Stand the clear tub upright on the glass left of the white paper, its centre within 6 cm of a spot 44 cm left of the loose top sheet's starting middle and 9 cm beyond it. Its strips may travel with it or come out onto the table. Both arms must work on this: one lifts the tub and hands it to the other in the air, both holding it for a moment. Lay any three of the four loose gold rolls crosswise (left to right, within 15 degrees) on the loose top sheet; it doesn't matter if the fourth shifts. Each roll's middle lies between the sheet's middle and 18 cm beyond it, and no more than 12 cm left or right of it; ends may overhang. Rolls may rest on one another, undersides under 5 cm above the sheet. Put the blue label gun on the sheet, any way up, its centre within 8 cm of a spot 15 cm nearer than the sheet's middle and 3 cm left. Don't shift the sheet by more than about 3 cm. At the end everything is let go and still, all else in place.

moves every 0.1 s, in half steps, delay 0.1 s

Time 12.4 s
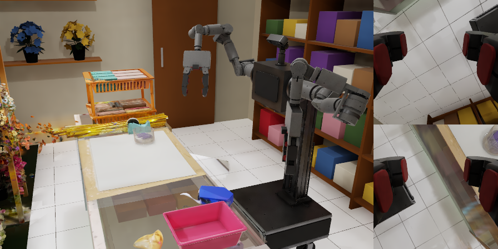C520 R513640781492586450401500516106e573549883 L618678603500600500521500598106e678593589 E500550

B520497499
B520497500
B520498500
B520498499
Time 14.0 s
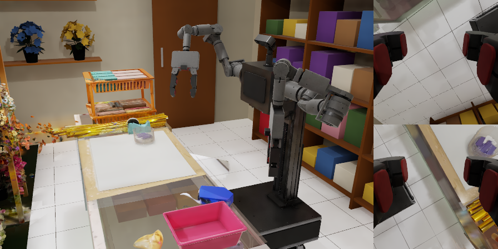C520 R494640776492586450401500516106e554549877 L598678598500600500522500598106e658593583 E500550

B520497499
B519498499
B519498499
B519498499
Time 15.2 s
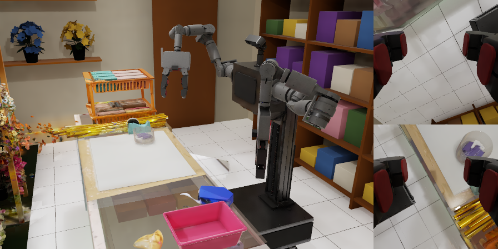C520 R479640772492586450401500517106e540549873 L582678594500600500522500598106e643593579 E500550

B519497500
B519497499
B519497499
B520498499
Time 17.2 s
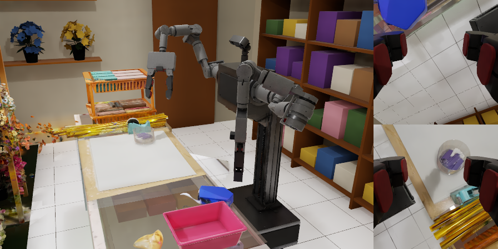C520 R456640767492586450401500517106e517549867 L558678588500600500522500597106e619593573 E500550

B520498500
B520498499
B520497499
B519497499
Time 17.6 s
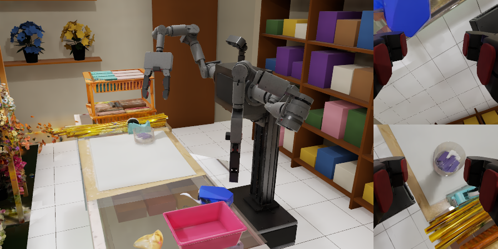C520 R450640765492586450401500517106e511549866 L553678586500600500523500597106e613593571 E500550

B519497499
B519497499
B520498500
B520498500
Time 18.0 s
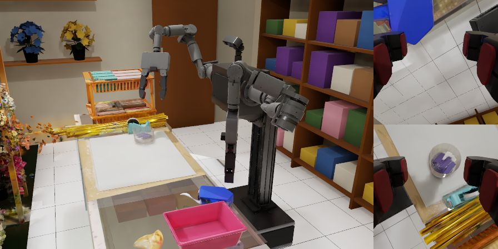C520 R446640764492586450401500517106e507549865 L548678585500600500523500597106e609593570 E500550

B520498500
B520498499
B520497499
B520497499
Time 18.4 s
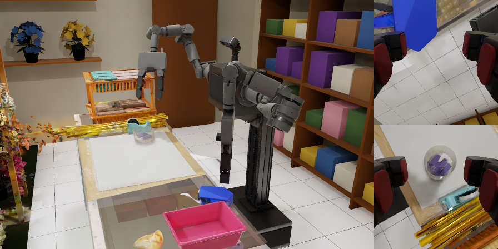C520 R441640763492586450401500517106e503549863 L544678584500600500523500597106e604593568 E500550

B520497499
B520498500
B520498500
B519498499
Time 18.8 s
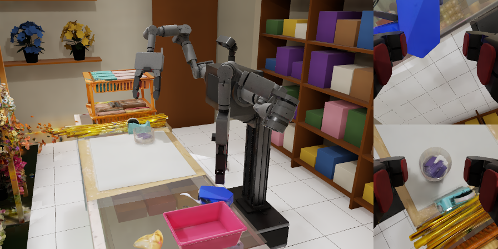C520 R437640762492586450402500517106e498549862 L538678582500600500523500597106e599593567 E500550

B519498499
B519497499
B520497499
B520497500
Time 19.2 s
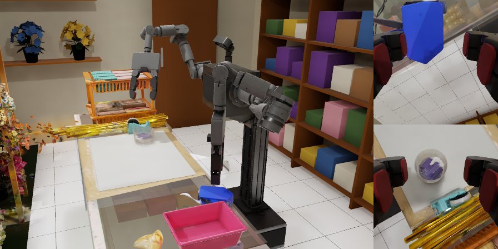C520 R432640761492586450402500517106e493549861 L534678581500600500523500597106e594593566 E500550

B520498500
B520498499
B520498499
B520498499
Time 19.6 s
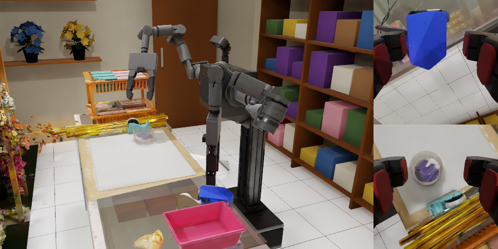C520 R427640759491586450402500517106e489549860 L529678580500600500523500597106e589593564 E500550

B520497499
B520497499
B515498500
B510498500
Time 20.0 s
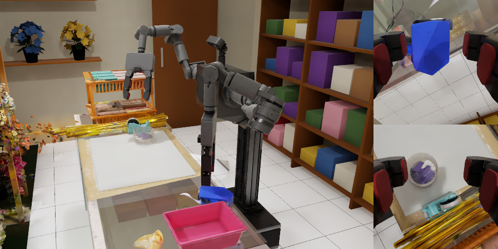C520 R422640758491586450402500518106e484549859 L524678579500600500523500597106e584593563 E500550

B505499500
hold
hold
hold
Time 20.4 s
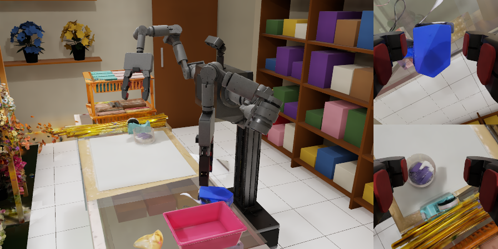C520 R421640758491586450402500518106e482549858 L522678578500600500523500597106e583594563 E500550

L498540493e510520495
L500614483500498500500e526556488
L505624485e532560488
L505562493e518530496
L501512498
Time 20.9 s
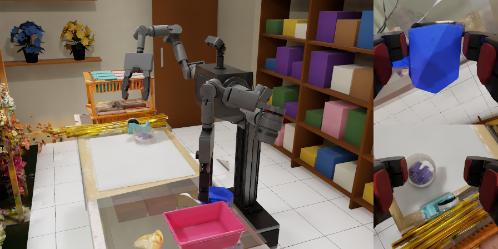C520 R421640758491586450402500518106e483549858 L522696576500600500522500597106e586602561 E500550

hold
hold
hold
L499500502500500500460
L499500502500500500460
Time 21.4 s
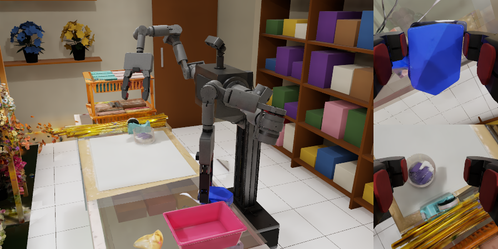C520 R421640758491586450402500518106e482549858 L522697576500600500522500598101e587603561 E500550

L500500500500500500460
L501498498500500500460
L500498500500500500460
L500500500500500500460
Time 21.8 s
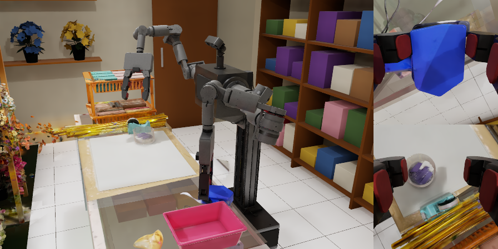C520 R421640758491586450402500518106e482549858 L522697576500600500522500597075e586602561 E500550

L500500500500500500460
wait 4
L499494502
L499490504
L498484510500504500490
L496476516502510501490
L490452539502512501490
L488428562499512502490
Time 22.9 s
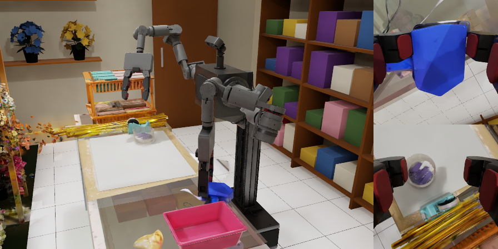C520 R421640758491586450402500518106e482549858 L522693579500600501527499596076e585600561 E500550

L494454540500508500490
L498488510e489500500
Le496508499
hold
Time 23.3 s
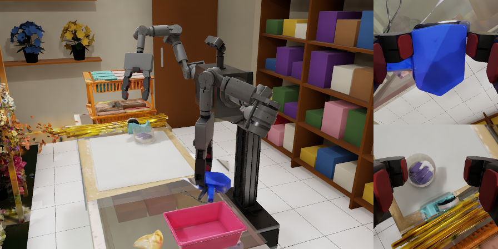C520 R421640758491586450402500518106e482549858 L520685586500600501531499595076e580596562 E500550

hold
hold
L496498499497502501490e497498501
L484492498496506501490e484492503
L467486497493514502490e466484507
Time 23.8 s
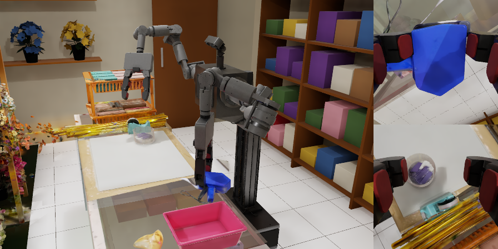C520 R421640758491586450402500518106e482549858 L519685586500600500532500595076e579595562 E500550

L451482499491522501460e452480510
L435478508489528502496e433474516
L422476521487534502477e419474524
L412476536489540500500e405476533
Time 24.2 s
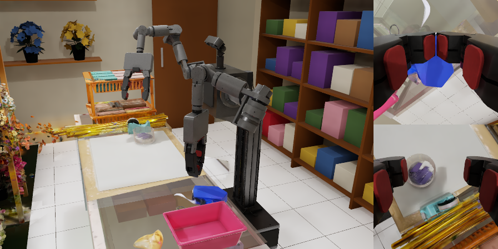C520 R421640758491586450402500518106e482549858 L506680587497600491551509586002e568591565 E500550

L500500500500500500500
L500500500500500500500
L480494508498510499500
L486496508500506500500
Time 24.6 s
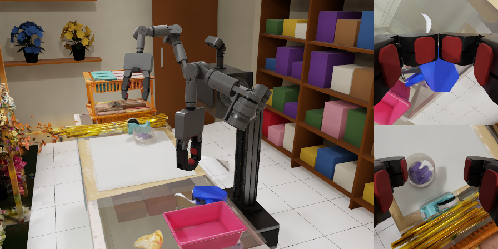C520 R420641758491586450402501518106e482549858 L500678590496599490558511581001e561590567 E500550

hold
hold
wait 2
L508504495500494500540
L516508486502488501540
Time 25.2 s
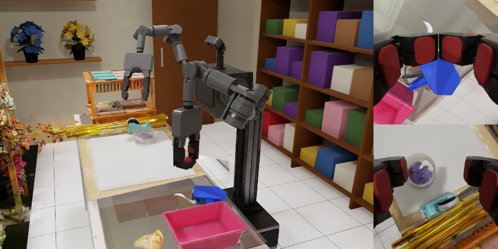C520 R420641759491586450402501518106e482549858 L500678590496599490557511581002e560590567 E500550

L519510483504484499540
L519510483504484499540
L520510486504486499540
L521510484503486499533
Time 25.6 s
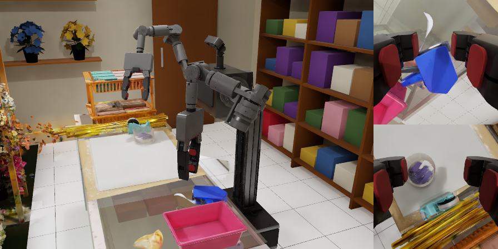C520 R420641759491586450402501518106e482549858 L503680586497600493549508587072e564592566 E500550

L521510484503486499540
L518510485504486499509
L510506491502492501500
L509506493502492501500
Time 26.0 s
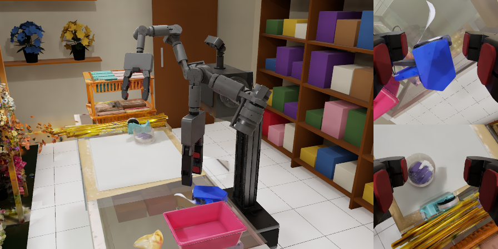C520 R420641758491586450402501518106e482549858 L507682583498600495540506591106e568595564 E500550

L514506490503490499500
L514506490503490499500
L512506491503490499500
L512506491502490501500
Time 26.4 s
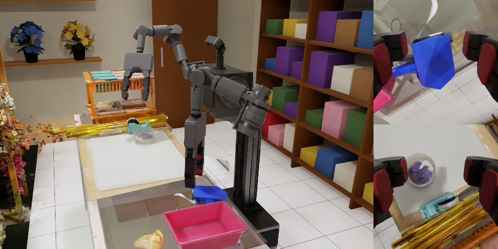C520 R420641759491586450402501518106e482549858 L510684581499600496534504594106e571596563 E500550

L510506491502492501500
L506504494
L506502494501496498500
L508504495503494499500
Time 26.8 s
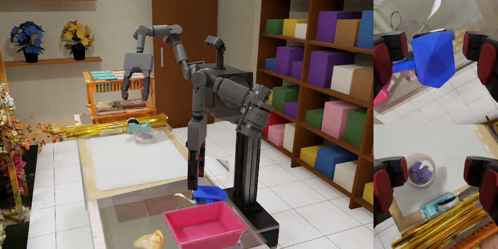C520 R420641758491586450402501518106e482549858 L512685580499600497529503596106e573598562 E500550

L508504495502494501500e506516496
L506502496
L506502496500496500500
L506504496501494498500
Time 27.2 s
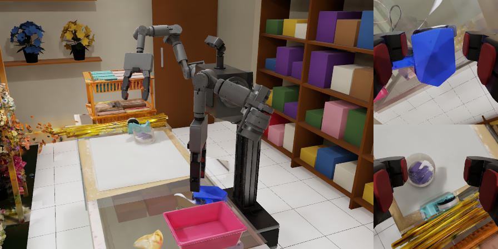C520 R420641758491586450402501518106e482549858 L513686579499600498526502597106e574600562 E500550

L503502497
L503502497502498501500
L505502498502498501500
L503502497500496500500
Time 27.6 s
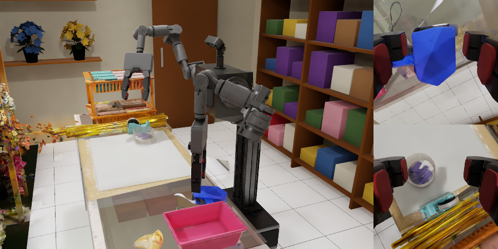C520 R420641758491586450402501518106e482549858 L514686578499600499523501597106e575601562 E500550

L503502497
L503500497
L503500497500498500500
L503502497502496501500
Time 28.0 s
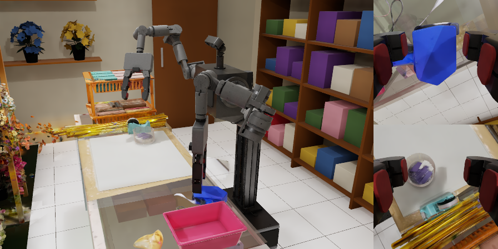C520 R420641758491586450402501518106e482549858 L515687577499600499522501598106e576601561 E500550

L503502497
L503502497500498500500
L503502497501496498500
L503502497
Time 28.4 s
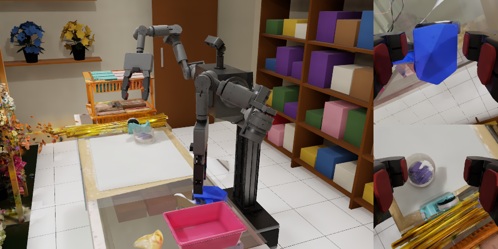C520 R420641758491586450402501518106e482549858 L515687576499600500519501598106e577602561 E500550

hold
hold
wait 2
L500520500e507506498
L500560500500496500500e518518496
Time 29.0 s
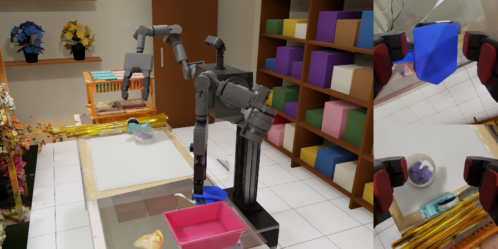C520 R420641758491586450402501518106e482549858 L516688576500600500518500598106e577602561 E500550

L499568502e520522497
L500534500e511512498
L500506500
L502514501e509506499
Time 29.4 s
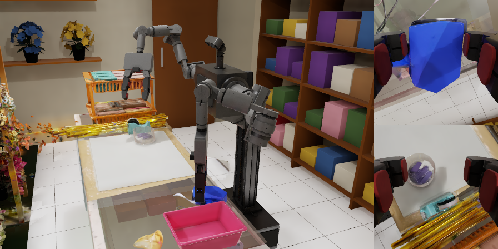C520 R420641758491586450402501518106e482549858 L516696576500600500517500599106e579604561 E500550

hold
hold
hold
L500500500500500500460
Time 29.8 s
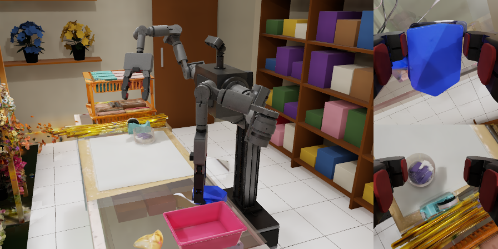C520 R420641758491586450402501518106e482549858 L516697576500600500517501599106e580605561 E500550

L500500500500500500460
L500498500500500500460
L500498500499500502460
L500500500499500502460
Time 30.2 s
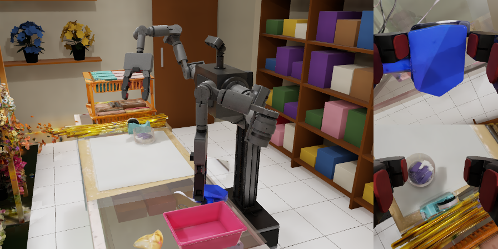C520 R420641759491586450402501518106e482549858 L516698576500600500517500599084e580605561 E500550

L500500500500500500460
L500500500500500500460
hold
hold
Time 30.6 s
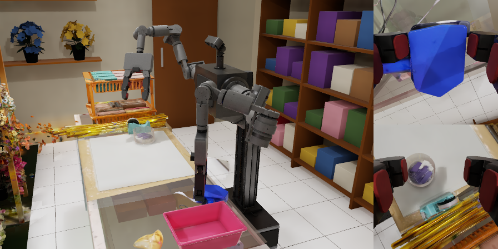C520 R420641758491586450402501518106e482549858 L516698576500600500517500599084e580605561 E500550

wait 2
L497494501
L496488505
L498482512501504498490
L496476516501510498490
L493450538502512501490
L491426561502512501490
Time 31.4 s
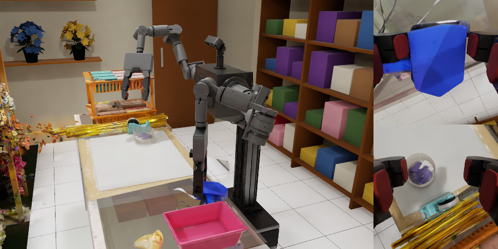C520 R420641758491586450402501518106e482549858 L516693579501600500521500598084e577603561 E500550

L495452538500508500490
L498486510
hold
hold
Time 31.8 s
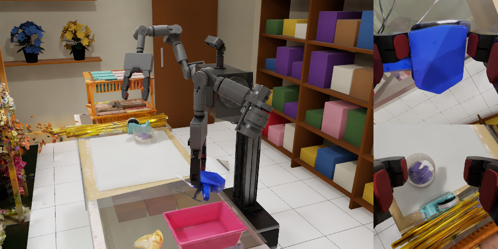C520 R420641759491586450402501518106e482549858 L514685586500600501526499597084e572598563 E500550

hold
L496498501e497498501
L483494505497508501490e484494503
L465490509495516502490e465488509
L447486517493524502490e446484514
L434484529491532501490e429482521
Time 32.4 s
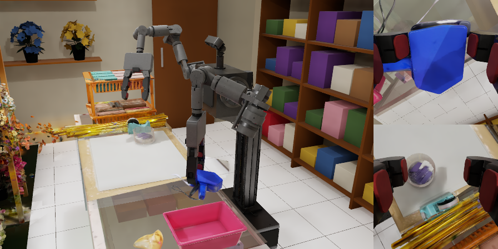C520 R420641758491586450402501518106e482549858 L508683588499600497535503594084e566596565 E500550

L422484544490540503490e417482529
L413486562492544504490e407484539
L410488584493548502490e398488552
L411494604496554501490e392494563
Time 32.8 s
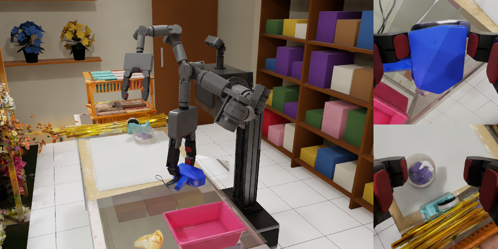C520 R420641758491586450402501518106e482549858 L490680600495600492563509577084e548593573 E500550

L419502624498556499490e395502572
L428506646498556499490e395508585
L442512660501558498490e403516592
L458518668503558497490e413522598
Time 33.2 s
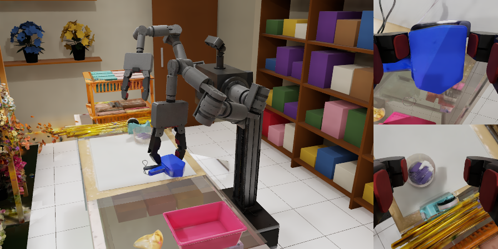C520 R420641758491586450402501518106e482549858 L476680626493599493587510549084e529593587 E500550

L476520672507554498490e426528599
L493522670508550496490e439530597
L509522663508548495490e449528600
L521520648508542495490e461528590
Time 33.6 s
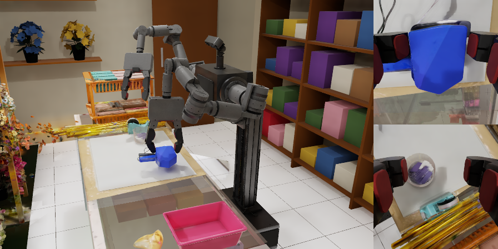C520 R420641758491586450402501518106e482549858 L471684662494600501599506512084e513599607 E500550

L528516629506536496490e471526581
L528512604506530496490e480522567
L522510574506522496490e488516545
L514506543503512497490e495508526
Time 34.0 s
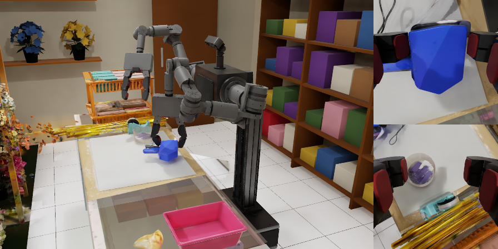C520 R420641758491586450402501518106e482549858 L476688687498600507599503487084e507604623 E500550

L505502517e498504510
hold
hold
hold
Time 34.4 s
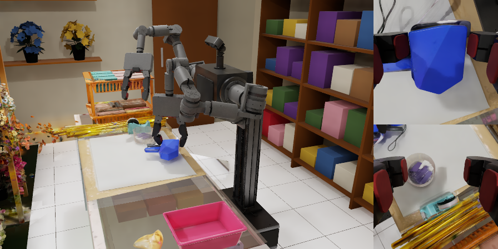C520 R420641758491586450402501518106e482549858 L477688691499600508599502483084e507605626 E500550

hold
L500512500e501502492
L500534500e502506484
L502538501e502508484
L502520501e502504490
L500504500
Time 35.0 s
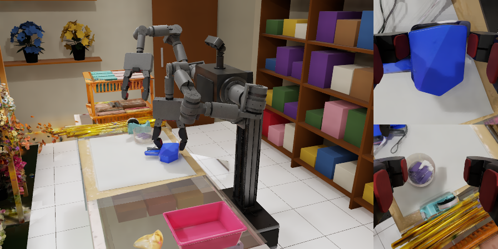C520 R420641758491586450402501518106e482549858 L477694691499600508599502483084e507606624 E500550

hold
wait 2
L500500500500500500534
L500500500500500500534
L500500500500500500534
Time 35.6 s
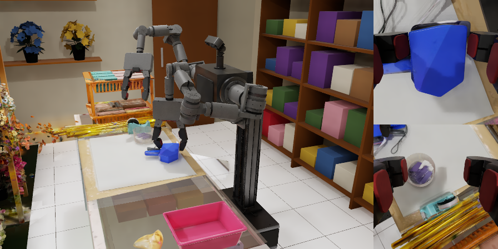C520 R420641758491586450402501518106e482549858 L477694691499600508599502483095e507606624 E500550

hold
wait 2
L500494500
L500490500
L500484500
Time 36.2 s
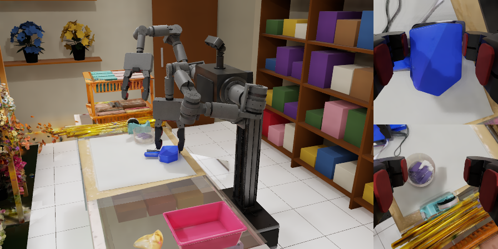C520 R420641758491586450402501518106e482549858 L477694691499600508599502483106e507605624 E500550

L500474500
L496456499508486501500e510468472
L494444498517472500500e516470444
L476434496522468499500
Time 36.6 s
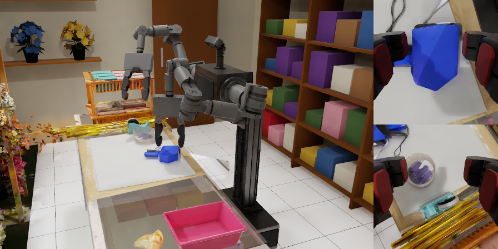C520 R420641759491586450402501518106e482549858 L477685691498599514600503494106e508601620 E500550

L458428491522468499500
L445436489520468499500
L437444486520468499500
L433448486522468499500
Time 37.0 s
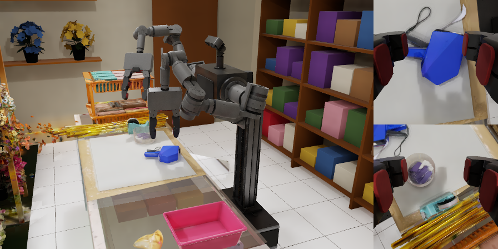C520 R420641758491586450402501518106e482549858 L468673689495596527599501514106e511598612 E500550

L431450486522468499500
L429452485520468499500
L429454485520468499500
L429454485522468499500
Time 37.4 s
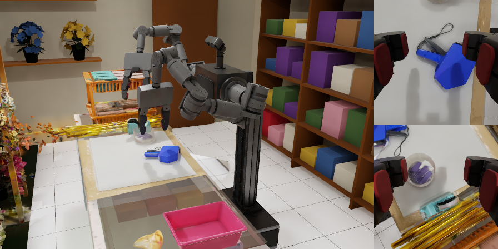C520 R420641758491586450402501518106e482549858 L453663686488591539593496538106e513597608 E500550

L429454485520468499500
L426454486520468499500
L426454486522468499500
L428456487522468499500
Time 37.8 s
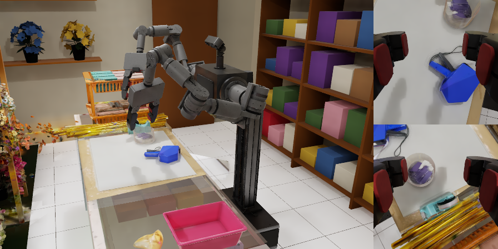C520 R420641758491586450402501518106e482549858 L437653683478585549581488558106e514596605 E500550

L427456484520468499500
L427456484520470499500
L428456487520470499500
L460474494511482500500
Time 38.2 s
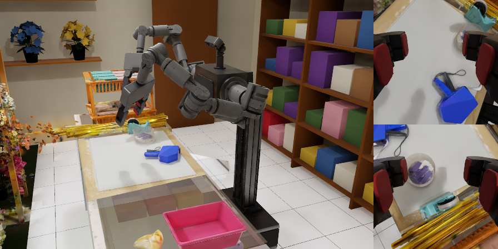C520 R420641758491586450402501518106e482549858 L422644679466577555565477573106e515595604 E500550

L490492498
hold
hold
hold
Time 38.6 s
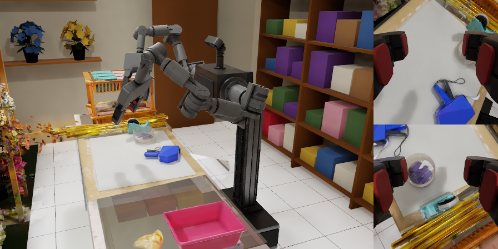C520 R420641758491586450402501518106e482549858 L418642679463575555561475575106e515594605 E500550

R498510495e495500496
R486542484e481504489
R478582473e464510483
R475612463e451518478
R483632460e441526475
